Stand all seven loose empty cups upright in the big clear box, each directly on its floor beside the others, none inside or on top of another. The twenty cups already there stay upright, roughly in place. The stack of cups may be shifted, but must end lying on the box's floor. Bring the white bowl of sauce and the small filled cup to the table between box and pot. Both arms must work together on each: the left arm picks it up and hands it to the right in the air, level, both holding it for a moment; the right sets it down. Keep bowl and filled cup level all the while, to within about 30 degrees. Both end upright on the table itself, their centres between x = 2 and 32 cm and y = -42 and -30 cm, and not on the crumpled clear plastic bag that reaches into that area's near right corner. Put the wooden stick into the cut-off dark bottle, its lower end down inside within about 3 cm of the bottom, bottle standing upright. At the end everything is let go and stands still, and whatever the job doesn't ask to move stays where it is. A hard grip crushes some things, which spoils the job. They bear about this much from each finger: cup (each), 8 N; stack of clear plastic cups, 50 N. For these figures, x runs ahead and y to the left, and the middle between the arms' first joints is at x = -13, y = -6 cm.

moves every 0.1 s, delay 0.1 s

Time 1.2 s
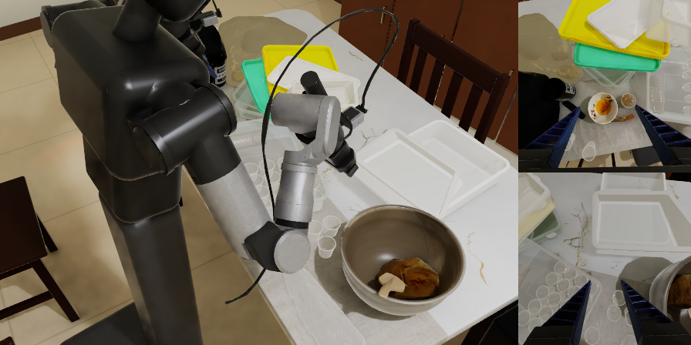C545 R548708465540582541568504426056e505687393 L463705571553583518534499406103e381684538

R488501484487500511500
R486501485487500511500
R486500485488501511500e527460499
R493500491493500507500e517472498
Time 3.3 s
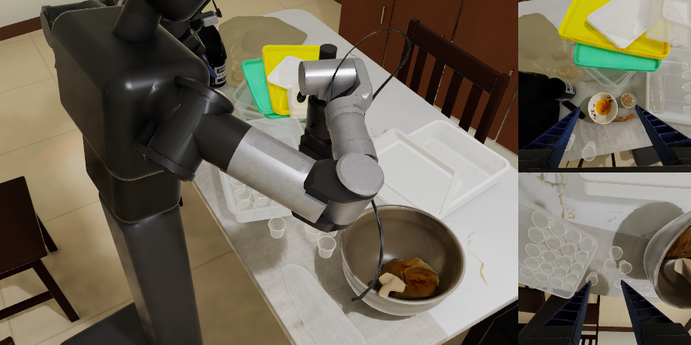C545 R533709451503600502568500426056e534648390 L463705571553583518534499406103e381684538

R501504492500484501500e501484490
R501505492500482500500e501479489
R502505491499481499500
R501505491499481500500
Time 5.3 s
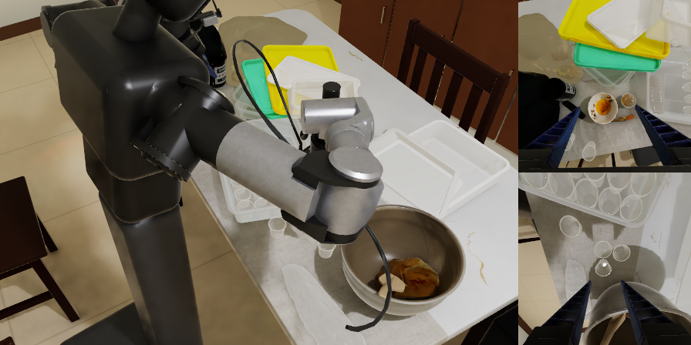C545 R537721435499600501584500554056e529634375 L463705571553583518534499406103e381684538

R500509493499484500500
R500511493500485500500
R500512494500492500500
R499512496
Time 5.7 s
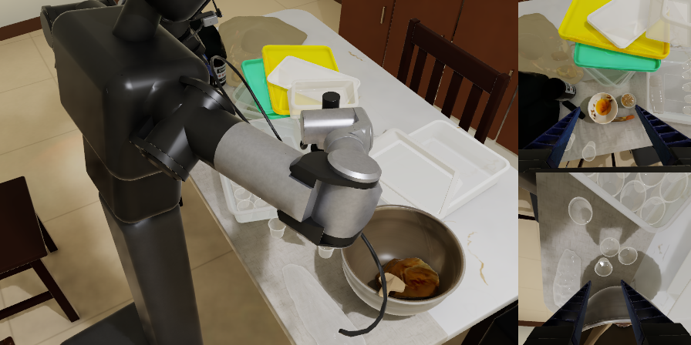C545 R537724433499600501570500571056e528634373 L463705571553583518534499406103e381684538

R499511499
R499509499
R500508499
R500508498
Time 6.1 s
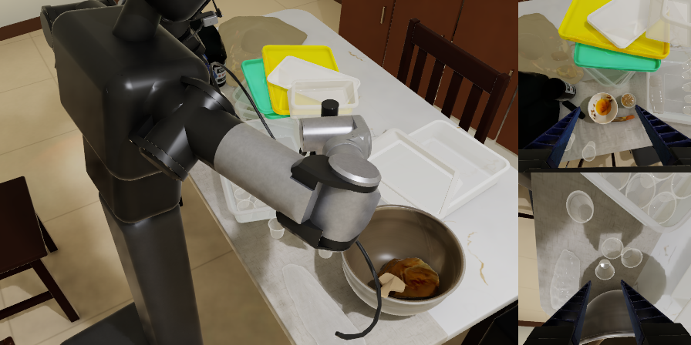C545 R537728432499600501570500572056e528636373 L463705571553583518534499406103e381684538

R500508498
R500507499
R499504499
R499501499
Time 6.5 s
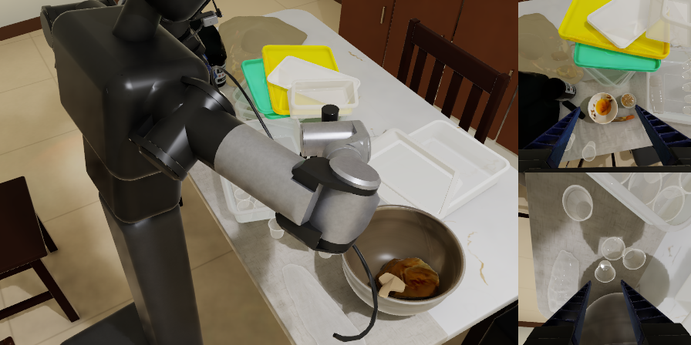C545 R537731432499600501570500572056e527638373 L463705571553583518534499406103e381684538

hold
hold
R500511500
R500522499499499499500
R499523498
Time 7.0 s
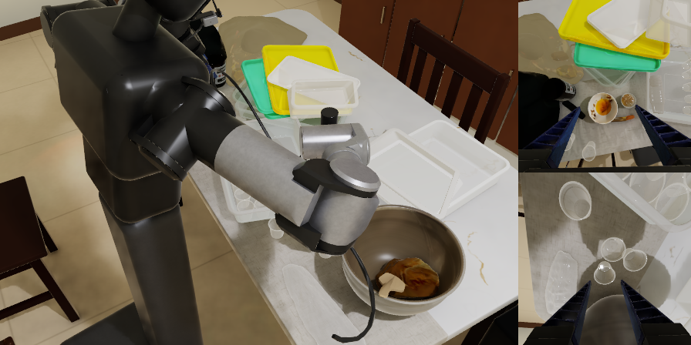C545 R538733432500600501569499572056e527638373 L463705571553583518534499406103e381684538

R499518499
R500510499500500500495
R500503499500500501495
R500501500500500500495
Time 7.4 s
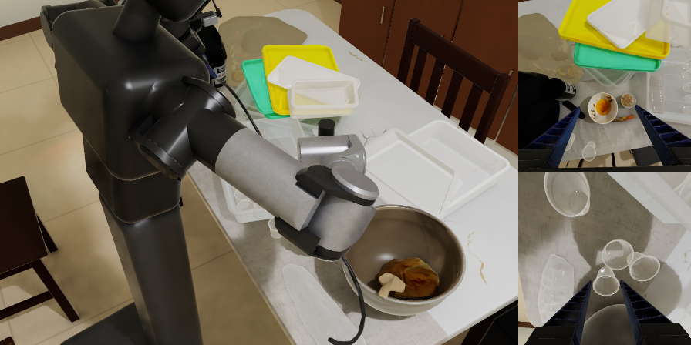C545 R537740432500600500569500573053e527643374 L463705571553583518534499406103e381684538

R501500500500500500495
R500500501500500500495
R500500500500500500495
R500500500500500500495
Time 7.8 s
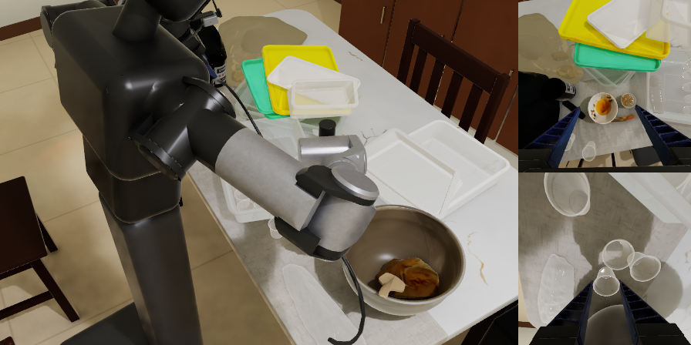C545 R537740432500600500569500572047e527643374 L463705571553583518534499406103e381684538

R500500500500500500495
R500500500500500500495
R500500500500500500495
hold
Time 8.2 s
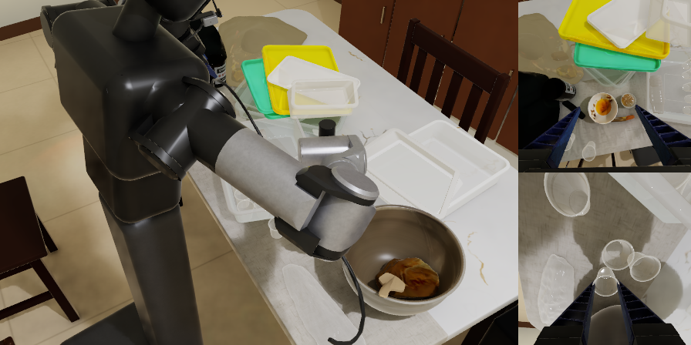C545 R537740432500600500569500572041e527644374 L463705571553583518534499406103e381684538

hold
hold
R500500500500500500495
R500500500500500500508
hold
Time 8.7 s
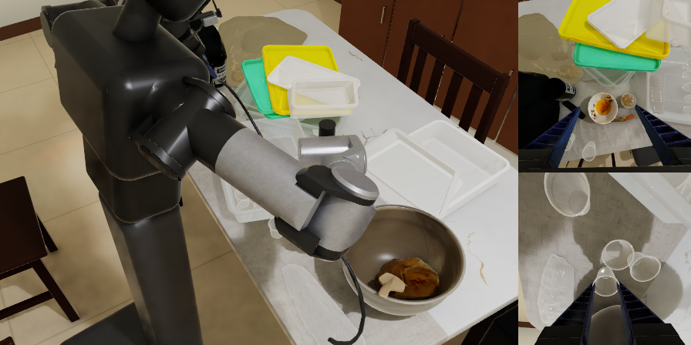C545 R537740432500600500569500572040e527643374 L463705571553583518534499406103e381684538

hold
hold
R500483500
R500466500
R500457507
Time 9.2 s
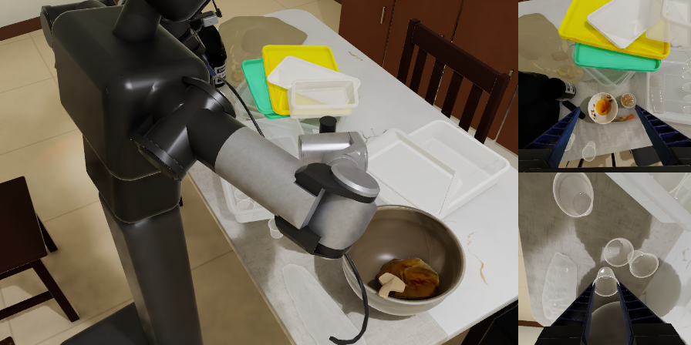C545 R537738431499600499569501572040e527642374 L463705571553583518534499406103e381684538

R497456512500501499500
R494471522501504499500
R491486530501507499500
R488494533500508500500
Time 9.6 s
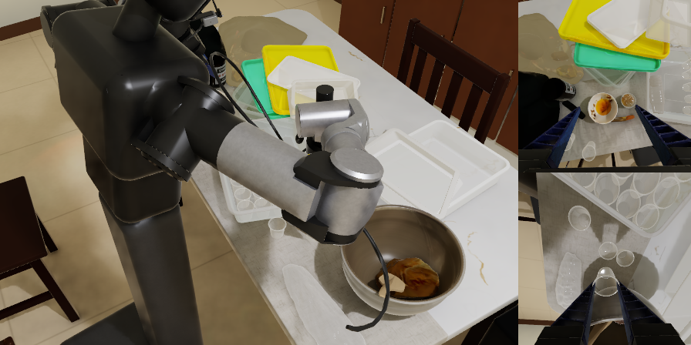C545 R535722437500600500573500568040e530637377 L463705571553583518534499406103e381684538

R489497533500507500500
R489498533500507500500
R489498532500507500500
R490498533500507500500
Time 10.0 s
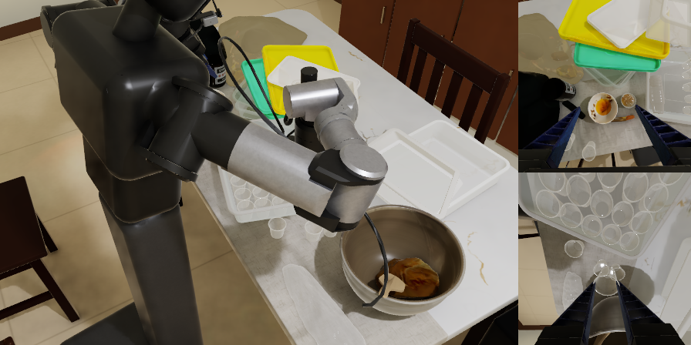C545 R530720451500600499581500559040e535645391 L463705571553583518534499406103e381684538

R490498532500508500500e508501536
R489498532500508500500e507496535
R489498532500507500500
R488499532500507500500
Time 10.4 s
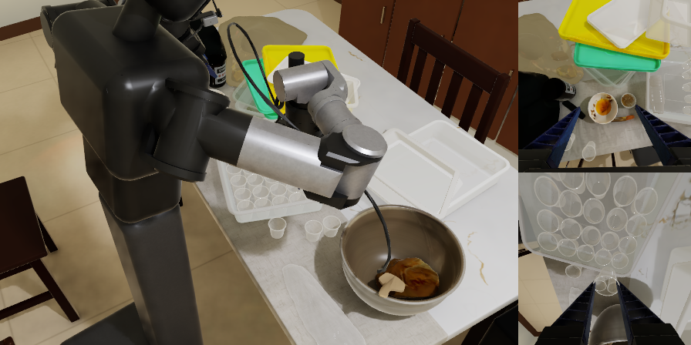C545 R525719465500600500587500549040e537647406 L463705571553583518534499406103e381684538

R489500532500508500500
R490500532500508500500e501491536
R490500532500508500500e500486535
R490499532500507499500
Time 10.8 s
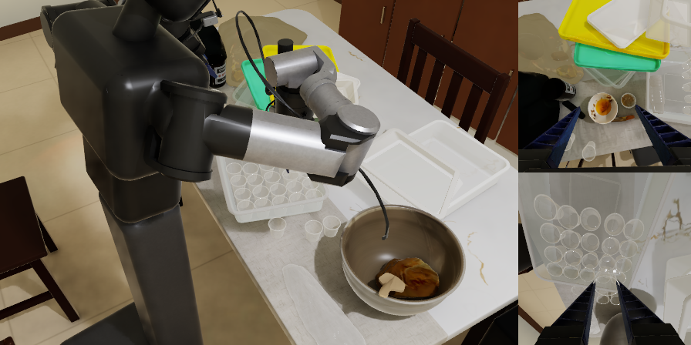C545 R520719478500600500592500538040e537648421 L463705571553583518534499406103e381684538

R488501531500507500500
R489501531499508500500
R490501532499508500500e491491534
R490501532500508500500e490488533
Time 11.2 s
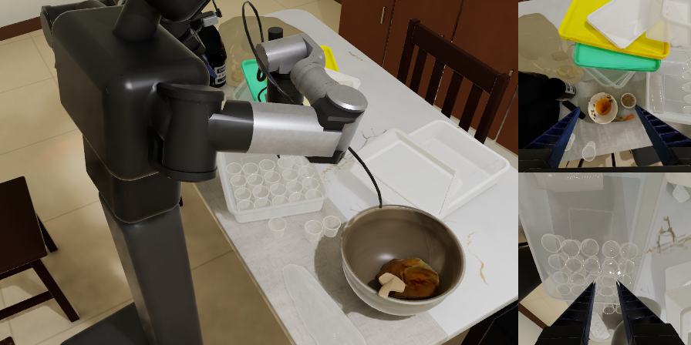C545 R514720492499600500596501528040e534647435 L463705571553583518534499406103e381684538

R491501530500508499500
R494501518500505500500
R495502516500505500500
R494503518500506500500e491494519
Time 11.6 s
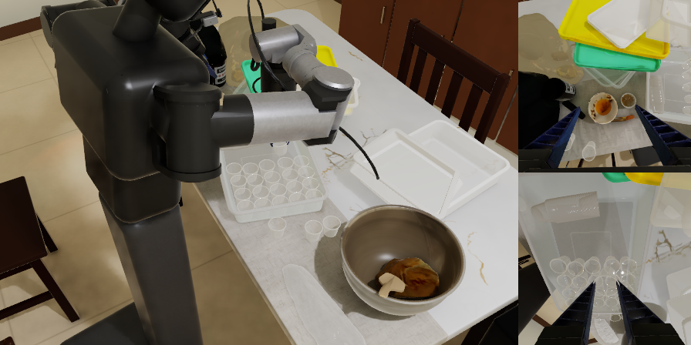C545 R511720502500600500598500518040e530644446 L463705571553583518534499406103e381684538

R493502518500505500500e490492518
R497501511499504499500
R497506506
R498509504
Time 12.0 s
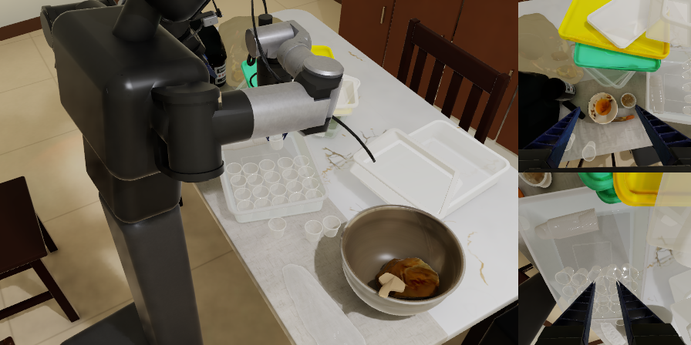C545 R509721508500600500599500512040e526643451 L463705571553583518534499406103e381684538

R499509503
R498508502
R498507502
R498507502
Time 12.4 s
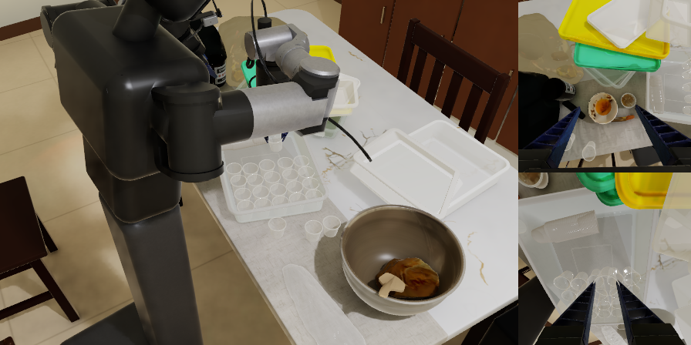C545 R508724510500600500599500511040e525644453 L463705571553583518534499406103e381684538

R499508502
R499506501
R499502500e501497500
Re501496500
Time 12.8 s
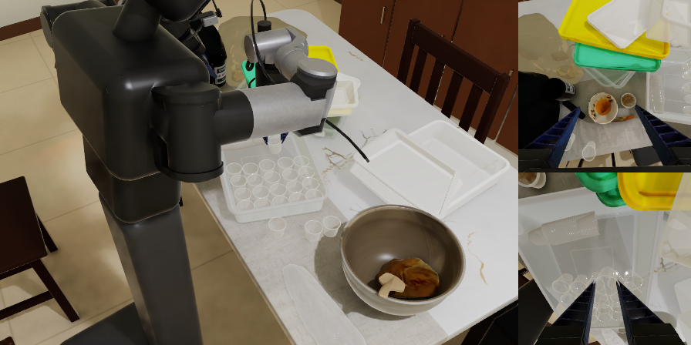C545 R508726510500600500599500511040e524645454 L463705571553583518534499406103e381684538

hold
hold
hold
R500510500
R500517501501501501500
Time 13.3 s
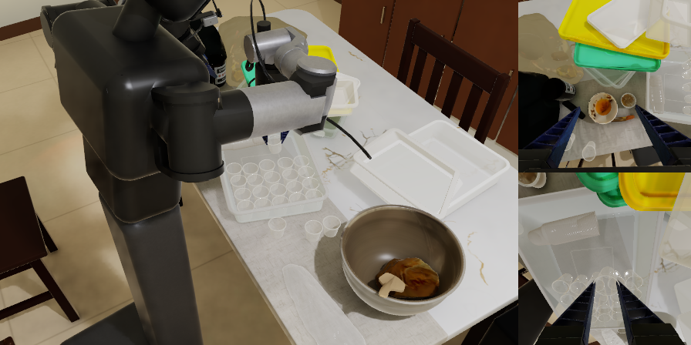C545 R508727511500600500599500512040e524645454 L463705571553583518534499406103e381684538

R500517500
R500514500
R499512500
R500510499
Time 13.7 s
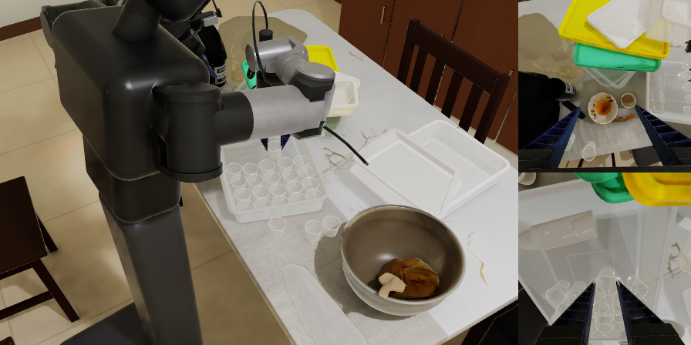C545 R508733511499600501599500510040e523648454 L463705571553583518534499406103e381684538

R500509500
R500509500
R499506499
R500506499
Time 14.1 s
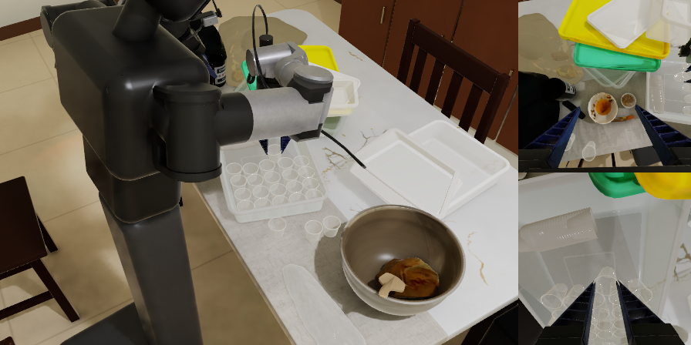C545 R508736511499600501599501511040e522649454 L463705571553583518534499406103e381684538

R500507500
R499505500500500500514
R499502500500500500509
hold
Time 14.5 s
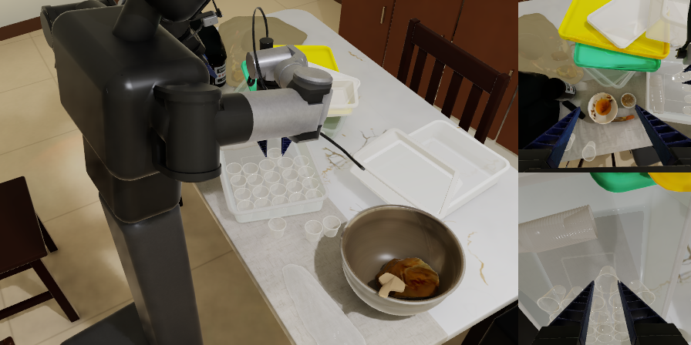C545 R508738511499600500599501510045e522650454 L463705571553583518534499406103e381684538

hold
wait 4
R501483500500500500507
R501467501499499500507
R500465492504497500500
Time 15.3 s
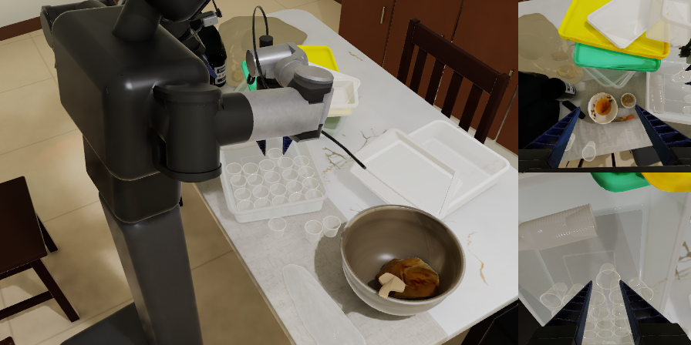C545 R508734510499600500599501510053e524649452 L463705571553583518534499406103e381684538

R499472478508495501500
R498485469509494503500
R496493468510494503500
R497496466510494503500
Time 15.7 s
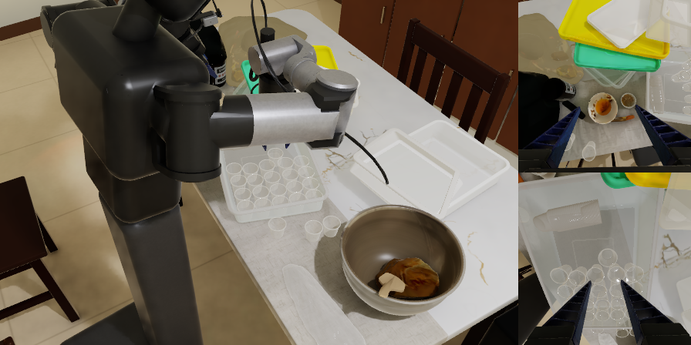C545 R509725501497599511599501516055e533644438 L463705571553583518534499406103e381684538

R496496467510494503500
R497497466510494503500e508504442
R496497466510494504500e503502439
R496497466510495504500
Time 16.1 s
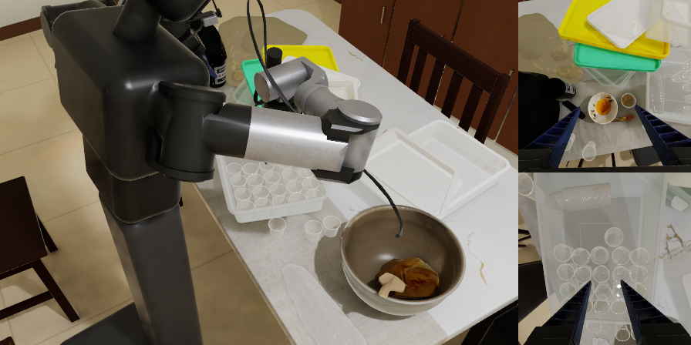C545 R509723487491596525597502524055e538644414 L463705571553583518534499406103e381684538

R497497466510495503500
R497498466510495503500
R498499466510495503500
R498500465509495503500
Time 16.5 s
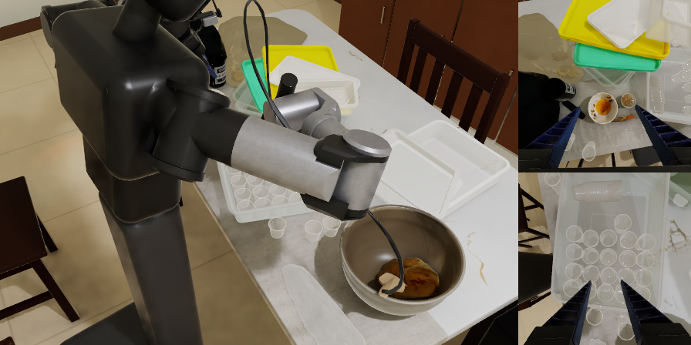C545 R509722474484591539595502532055e535639389 L463705571553583518534499406103e381684538

R497500465509495503500
R498500465509496503500
R498502465508497503500
R498502478505498502500
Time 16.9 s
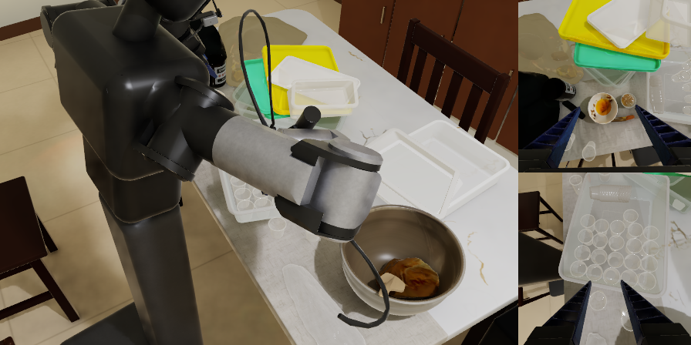C545 R508722462478584549592501540055e527628372 L463705571553583518534499406103e381684538

R500504482504499502500
R500504482506497502500
R502506480505498502500
R502504488
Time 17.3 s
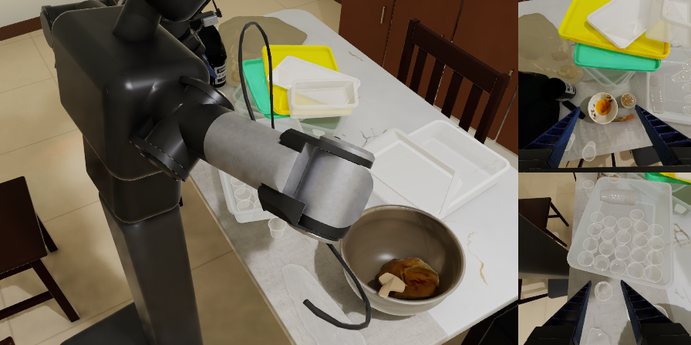C545 R507723452472578557589499545055e521621366 L463705571553583518534499406103e381684538

R502507493
R500509497
R500509498
R500507498
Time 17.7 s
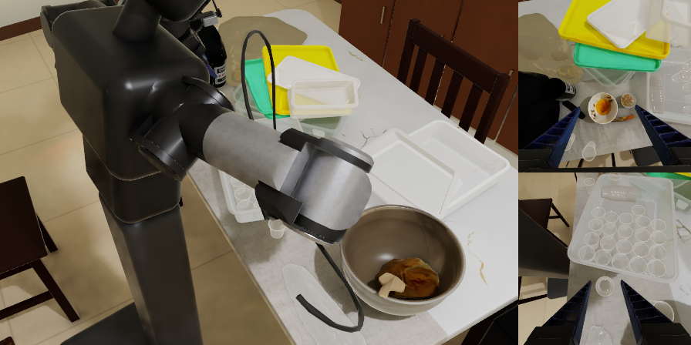C545 R508726450472577557589500545055e521621365 L463705571553583518534499406103e381684538

R500507498
R500507498
R500507498e498510496
R501504500e497508496
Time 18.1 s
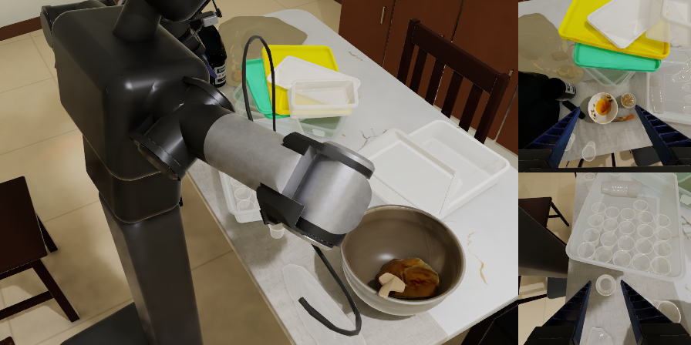C545 R508729449472577557589500545055e521623365 L463705571553583518534499406103e381684538

hold
hold
hold
hold
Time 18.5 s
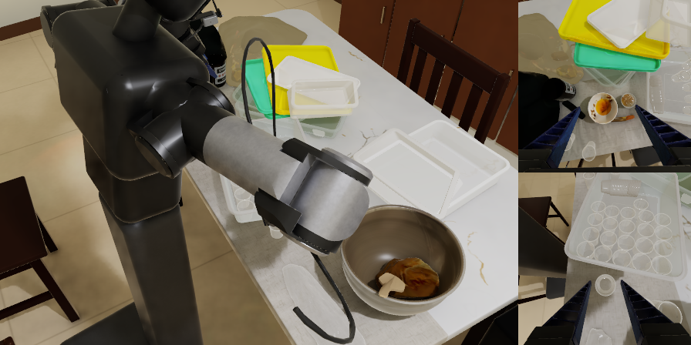C545 R508730449472577558589500545055e520626364 L463705571553583518534499406103e381684538

R499508500
R499516500
R499517499
R500515499
R500513500
